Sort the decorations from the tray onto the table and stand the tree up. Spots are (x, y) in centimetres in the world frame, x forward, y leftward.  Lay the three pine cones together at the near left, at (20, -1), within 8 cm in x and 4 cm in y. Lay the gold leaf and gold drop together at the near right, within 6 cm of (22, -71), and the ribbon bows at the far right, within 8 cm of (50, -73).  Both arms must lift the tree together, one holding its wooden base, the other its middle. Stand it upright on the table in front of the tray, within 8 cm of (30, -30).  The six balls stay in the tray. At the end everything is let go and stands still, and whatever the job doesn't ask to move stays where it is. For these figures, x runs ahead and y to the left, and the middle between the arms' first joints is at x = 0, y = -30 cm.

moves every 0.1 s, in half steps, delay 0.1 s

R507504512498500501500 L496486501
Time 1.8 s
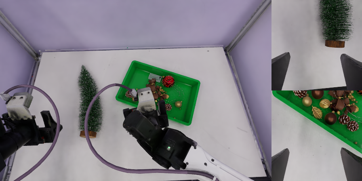C566 R509649292489566575597491522088 L423638279508575566599488501087

R514510524494500502500 L492474503501500502500
R526520546491502505500 L483446508502500506500
R536528566488504507500 L476414514507500509500
R534530570486502508500 L472402517511500511500
R528532572486500511500 L470404513510500513500
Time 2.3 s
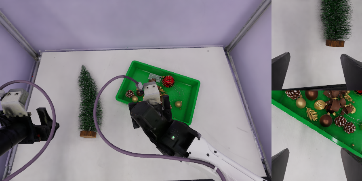C566 R515652298490570571598494519088 L422632280507575566599489502087

R523528571487496513500 L471410508504502512500
R518520575488496514500 L469412506503502513500
R519514582490496516500 L469408506503502513487
R516508584492496516500 L470410503503502513487
R512506577495496517500 L473418501501500512491
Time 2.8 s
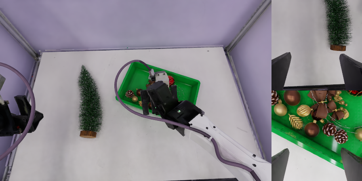C566 R524661310490578562599499517088 L416614284502572569600495502080

R509506567500496513500 L478440497502500509483
R505504558503494510500 L485462491501502507484
R501498553507494509500 L490474490499502506488
R501492553509496508500 L492474496
R501488550511496507500 L493472501502502506500
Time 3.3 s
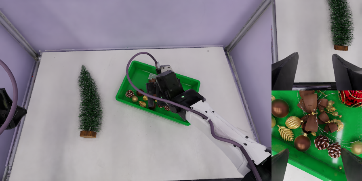C566 R528667318487581557599504517088 L413606284500572569600498503059

R496484544511498507500 L493478501504502505500
R495482539511498507500 L493480501504502505500
R495482539511498507500 L494482499505502503500
R499484541511498507500 L496482501505502503500
R501486543509500505500 L494482502505502503500
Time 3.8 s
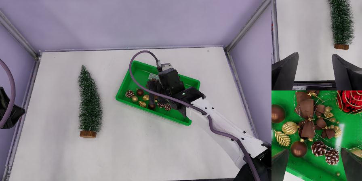C566 R529669321486581557598504518088 L413605284499573568600499503059

R501486540509500505500 L497482502505502503500
R497484535509500505500 L497480502505502503500
R493480531509498505500 L497480502507502502500
R494478528511498504500 L495480504508502504500
R494478528509500505500 L495482504508502504500
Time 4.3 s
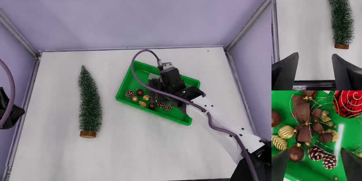C566 R531671323486581557598504518088 L413605284499574568600499503059

R494478528509500505500 L497482502508502504500
R493478526509500505500 L497482502508502504500
R495478527509500505500 L497482502507502502500
R495478527509500505500 L497482502508502504500
R495478527509500505500 L497482502508502504500
R495478527509500505500 L498482504508502504500
R494478525509500505500 L497482502508502504500
R495480522509500505500 L497482502508502504500
R495486517505500503500 L498482504507502502500
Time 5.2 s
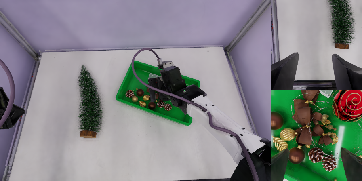C566 R530669325485580559598505518088 L413605284499574568600499503059

R496492511 L497482502508502504500
R496494508 L497482502508502504500
R499494506 L498482504507502502500
R501496504 L498482504507502502500
R499496506 L497482502508502504500
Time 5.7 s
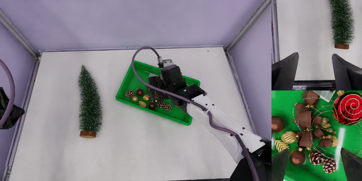C566 R530668326485579560598505518088 L413605284499574568600499503059

R499496506 L497482502508502504500
R499496506 L497482502507502502500
R498496504 L498482504507502502500
R499496506 L498482504508502504500
R500496503 L498482504508502504500
R500496503 L498482504508502504500
R500496503 L498482504507502502500
R500506510 L498482504507502502500
R502518519 L498482504507502502500
R503532526 L498482504507502502500
R503542530 L498482504507502502500
R501528524 L498484504505502503500
R496526521 L500490503
R494522518 L500496503
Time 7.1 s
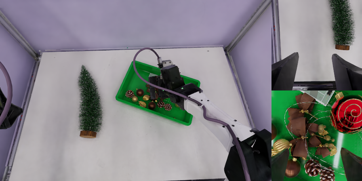C566 R531675330485580559598505518088 L412603284499572569600500502059

R494518515
R497524510
R499526506
R500526503
R502528499
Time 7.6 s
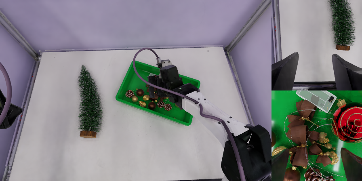C566 R530678333484578561598506518088 L412603284498572570600500502059

R501532494
R502534493
R503538490
R504538489
R506532488
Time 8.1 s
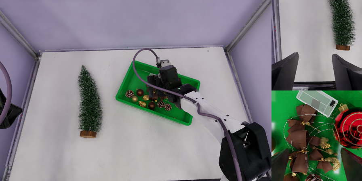C566 R529680335484577562598506518088 L412603284499572569600500502059

R504526486
R504522486
R506522485
R506522485
R506522485
